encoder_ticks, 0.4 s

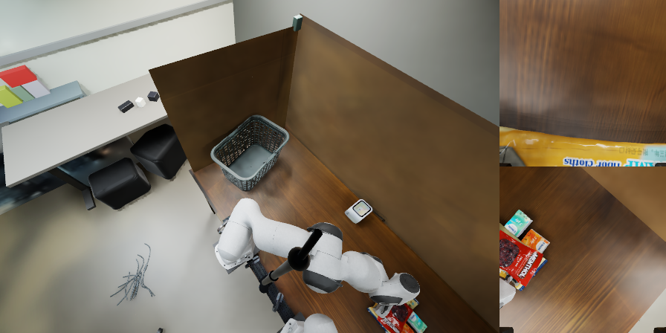R joints -27 -34 -19 -142 -11 110 54, 246 -537 422, 0 0 -100, -75 -66 0, 78. L joints -57 58 4 -83 -27 151 -88, 434 -356 41, 0 -27 -96, 99 15 -5, 78. Camera -80 52 1201, 29 43 -85, 83 -56 0
1736,1663,1835,428,1921,3295,2665,78,1395,2709,2096,1107,1745,3766,1052,78

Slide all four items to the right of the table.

1736,1663,1835,428,1921,3295,2665,78,1379,2848,2123,1338,1774,3686,983,78
